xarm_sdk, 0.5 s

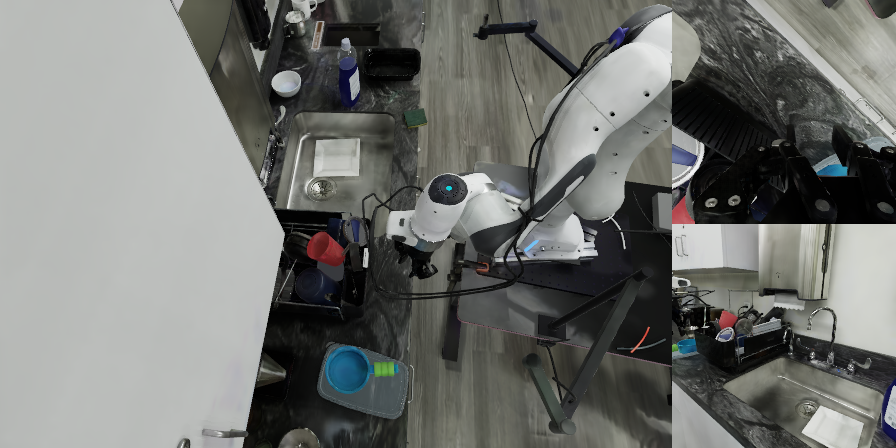R 356 272 332, 15 10 -98, -73 68 -4, 40. Camera 352 660 1324, 19 -42 -88, -97 -24 -10
arm.set_servo_cartesian([355.8, 271.9, 332.4, -177.7, 10.2, -132.8])
arm.set_gripper_position(389)

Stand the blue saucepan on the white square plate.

arm.set_servo_cartesian([369.3, 356.3, 331.2, -179.8, 9.8, -129.1])
arm.set_gripper_position(384)
